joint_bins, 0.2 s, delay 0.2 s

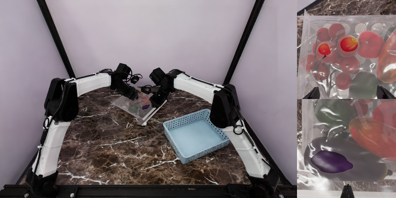R joints 45 140 133 -59 -6 -12, 418 -12 102, 22 35 -91, 81 -59 -3, 0. L joints -29 131 114 -40 2 6, 509 118 108, 46 -30 -83, -57 -82 -2, 73. Camera -180 8 658, 77 1 -64, 0 -100 -1

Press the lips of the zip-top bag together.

124 110 100 148 121 150 0 128 128 128 127 128 128 196
